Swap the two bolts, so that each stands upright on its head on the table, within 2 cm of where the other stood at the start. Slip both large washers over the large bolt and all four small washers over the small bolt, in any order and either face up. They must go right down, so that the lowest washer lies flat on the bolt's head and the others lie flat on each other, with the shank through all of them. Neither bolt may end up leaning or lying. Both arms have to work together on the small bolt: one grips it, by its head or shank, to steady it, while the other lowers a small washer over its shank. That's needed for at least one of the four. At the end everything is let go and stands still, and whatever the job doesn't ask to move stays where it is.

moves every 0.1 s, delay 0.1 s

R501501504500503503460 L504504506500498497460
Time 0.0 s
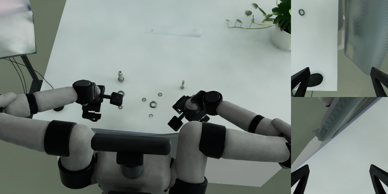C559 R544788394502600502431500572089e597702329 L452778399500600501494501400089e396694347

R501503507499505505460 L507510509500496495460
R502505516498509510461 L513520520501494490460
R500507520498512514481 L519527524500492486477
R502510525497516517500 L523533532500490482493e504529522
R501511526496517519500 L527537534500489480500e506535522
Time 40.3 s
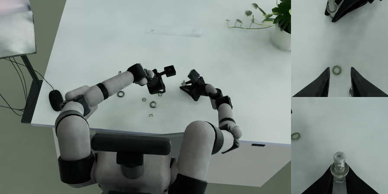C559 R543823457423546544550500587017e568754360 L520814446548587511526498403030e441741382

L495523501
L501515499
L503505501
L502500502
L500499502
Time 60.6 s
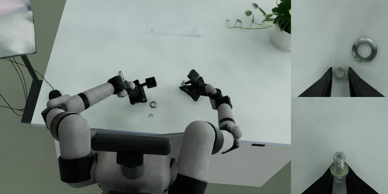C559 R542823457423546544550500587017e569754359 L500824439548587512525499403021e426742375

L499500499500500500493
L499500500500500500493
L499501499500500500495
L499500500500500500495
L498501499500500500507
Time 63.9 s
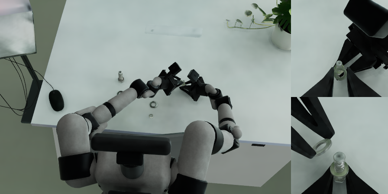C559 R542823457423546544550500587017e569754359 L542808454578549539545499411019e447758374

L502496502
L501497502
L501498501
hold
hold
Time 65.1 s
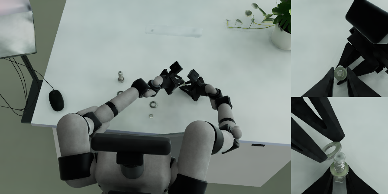C559 R542823457423546544550500587017e569754359 L544809455578549539545499411019e450758374

L504502501
L503502501
L502503501
L501503500500500501500
L501504500499500503500
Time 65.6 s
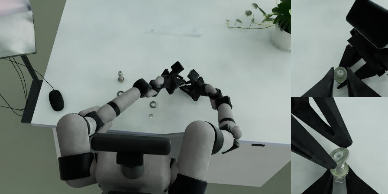C559 R542823457423546544550500587017e569754359 L545809456578548539545499411019e452757375

L501504500496500508500
L502504501494500512500
L500500500500500500500
L500500500500500500500
R497502498 L498504498
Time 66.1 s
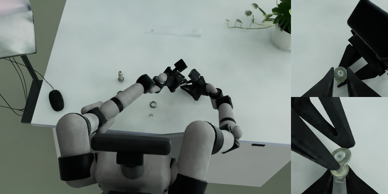C559 R543823458424547545550499586017e569754359 L546809456576554537544499410019e454754377

R498500499 L498502499498500503500
R498500500 L499502500
R498501499 L499502500
R498500500 L499502499
hold
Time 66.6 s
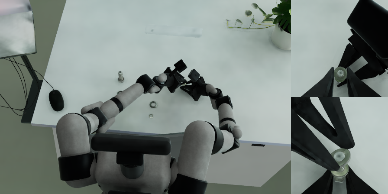C559 R543823458424547544550500587017e569754359 L546809456575556536544499410019e454755377

hold
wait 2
L499502500503499497500
L499503500505498493500
L499503500501499500500
L498505499496500509500
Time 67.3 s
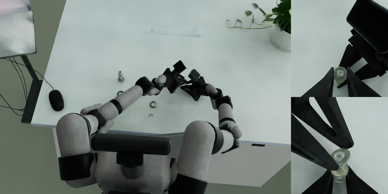C559 R543823458424546545550500586017e568754360 L546809457576552538545500411019e455754377

L498505500493500515500
L500504500493500516500
L499505500492500516500
L500504501493500515500
L501503501495500512500
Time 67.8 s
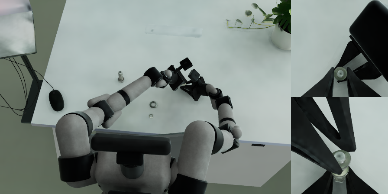C559 R542823457423546544549500587017e568754360 L546812456559575530546500411019e462746381

R502500500 L502501500496500508500
R503500500 L502501500498501504500
R503500500 L503503501499501502500
R503500501 L503501501
R503500501 L503501501
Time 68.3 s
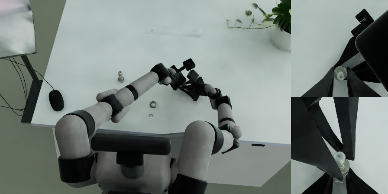C559 R542823457423546543549500587017e568754360 L545815456551582526546500411019e469741382

R502500501 L503502501
L503502500
L503500500
L502499501
L502499501
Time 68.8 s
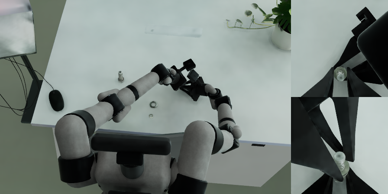C559 R542823457423546544549500587017e568754360 L545815456552582526546500411019e470740382

L502499501
L502499501
L502499501
hold
hold
hold
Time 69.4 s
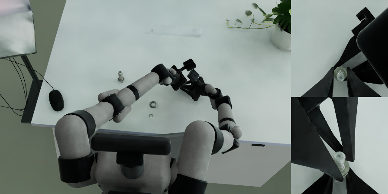C559 R542823457423547544550500587017e568754359 L546815457552581526545500411019e471740382

hold
L500499500500500500514
L500500500500500500513
L501500499499500500508
L501501497
L501501497
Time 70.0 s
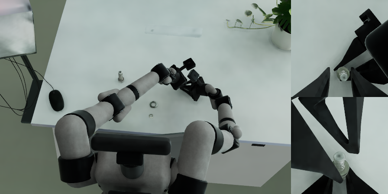C559 R543823457423547544550500587017e569754359 L545815458552581527546501411030e469741383

L501501498
L495496496
L490490493
L481487489
L470488489501500502500
L460497480500501504500
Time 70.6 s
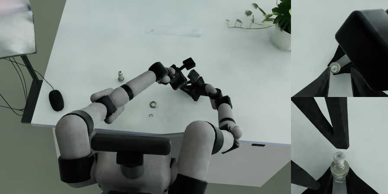C559 R543823457423547544549500587017e569754359 L543807452555580525543499410030e459743382

L457505472499503505500
L453509463499504506500
L449508460499504506500
L449507459498505506500
L449507461498505506500
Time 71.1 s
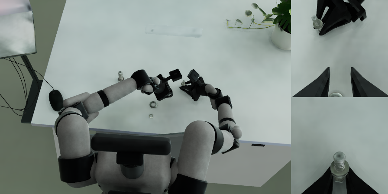C559 R543823457423547544549500587017e569754359 L524807433552584518534499406030e435745377

L455507466499504505500
L461507471500503505500
L471514478500503504500
L479519484499503503500
L488525492
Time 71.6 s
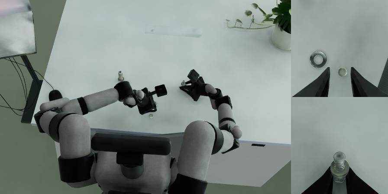C559 R543823457423547544549500587017e569754359 L509812419548587512526499404030e420743372

L491529497
L494527499
L498520498
L501508500
L500503500
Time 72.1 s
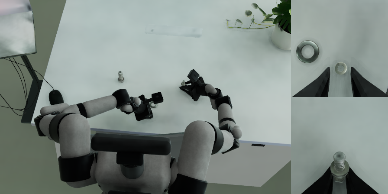C559 R543823457423547544549500587017e569754359 L507822418547587512527499404030e419745370

L499502500
L499502500
L499502500
hold
hold
hold
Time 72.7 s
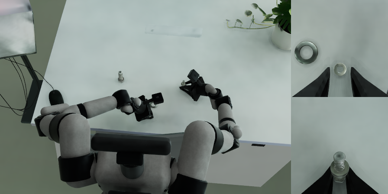C559 R543823457423547544549500587017e569754359 L507822418547587512526499403030e420746370

hold
L500502501
L500504501
L501504501
L501504500
L501504500
L500504499
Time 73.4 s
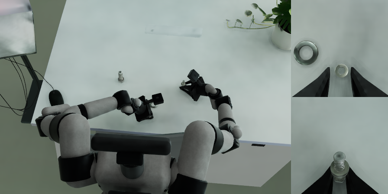C559 R543823457423547544549500587017e569754359 L507824418547587512526499404030e420746370

L500503499
L500502499
L500502499
L500502499
L500502499
L500502499
L500502499
L500502499
L500502499
L500502499499501501495
L500502499499501501495
L500502499500500501493
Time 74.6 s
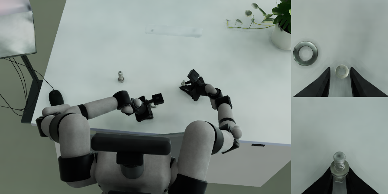C559 R543823457423547544549500587017e569754359 L507824419547587512526499403026e420747370

L499502498500500500493
L499501498500500500493
L498502499500500501493
L499501499500500501493
L498501499500500501495
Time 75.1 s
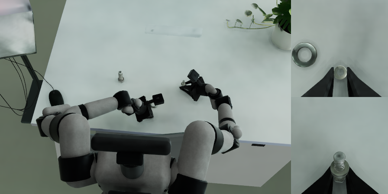C559 R543823457423547544549500587017e569754359 L508824418547587512526499403019e421747370

L498501500500500500495
L498501499500500500507
L498502499
hold
hold
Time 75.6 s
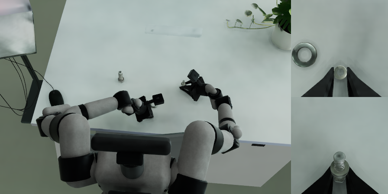C559 R543823457423547544549500587017e569754359 L508824418547587512526499403019e421747370

L498501499
L498501499
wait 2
L500493500
L501485500
L507477509501498496500
L514471519503496493500
L524472534506494488500
L535474539507494483500
L542476542506493481500
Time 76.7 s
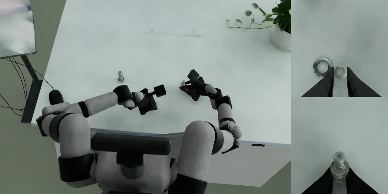C559 R543823457423547544549500587017e569754359 L517812429559578521531502405019e423748371

L538481541506492482500
L538479541507493483500
L537478538506494483500
L531482532505495486500
L526486527504495488500
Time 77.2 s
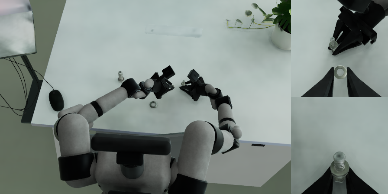C559 R543823457423547544549500587017e569754359 L534804449575555536543502410019e436756372

L521497517502497492500
L517505512501499496500
L511509507
L507506506
L504500505
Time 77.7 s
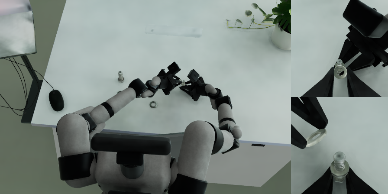C559 R543823457423547544549500587017e569754359 L541807454577550539545501411019e445758373

L502498503
L500496503
L499497503
L499497503
L499497503
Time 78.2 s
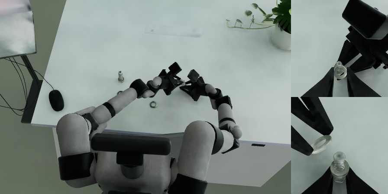C559 R543823457423547544549500587017e569754359 L542807454577549539545501411019e447758373

L499498502
hold
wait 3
L502500501
L505501501
L506502501
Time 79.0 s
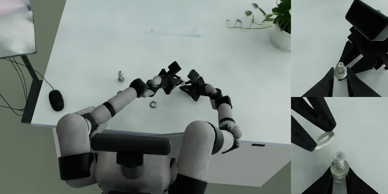C559 R543823457423547544549500587017e569754359 L542807455578549540545500411019e447758373

L505501501
L503501502
L503503502
L503504501
L503503501
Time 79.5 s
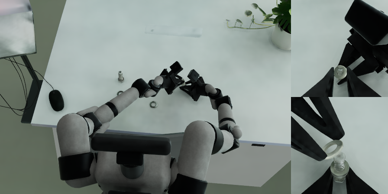C559 R543823457423547544549500587017e569754359 L544808455578549540545500411019e450758374

L503503501
L502504501
L502504500
L502503500499500502500
L502504500496500507500
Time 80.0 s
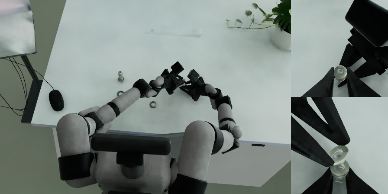C559 R543823457423547544549500587017e569754359 L545809456578549540545501411019e452757375

L502503501494500512500
L502503501493500515500
L501503500492500516500
L501503499492500516500
L501503499493500516500
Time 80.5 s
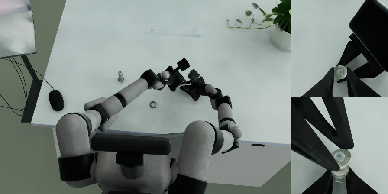C559 R543823458424547545550499587017e569754359 L546810456563570532546499411019e459749380

L501503499495501513500
L501502499496501509500
L501504499498500505500
L500505499498500503500
L500506498
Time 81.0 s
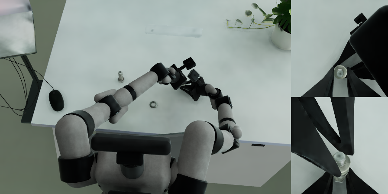C559 R543823457423547544550499587017e569754359 L546813456553581527546500411019e467742382

L500505499
L500503499
hold
hold
hold
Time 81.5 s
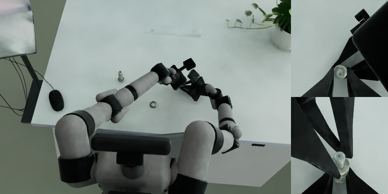C559 R543823457423547544550500587017e569754359 L546814456552581526545500411019e469741382

L500501499500500501514
L500501499500500500513
L500501500500500500508
hold
hold
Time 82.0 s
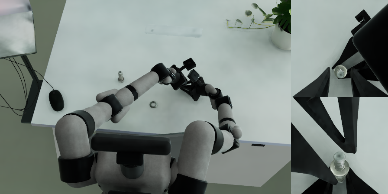C559 R543823457423547544550500587017e569754359 L546813456552581527545500411030e467742382

hold
L495495497
L490490494
L480486491501501501518
L470488490501500503517
L460496484499503505509
L455502478498505507500
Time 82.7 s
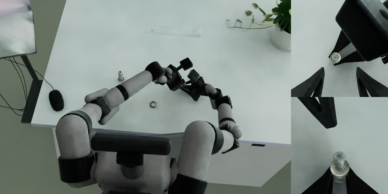C559 R543823457423547544550500587017e569754359 L538807450553582524542499409047e454744382

L450506472497507509500
L448504471497508509500
L453504474498507507500
L458506478498506507500
L469513483498505506500
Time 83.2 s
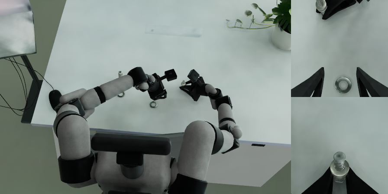C559 R543823457423547544550500587017e569754359 L517810436544589514530500405047e435742380

L479517488498504504500
L488522493499503502500
L493527497
L496524499
L499520496
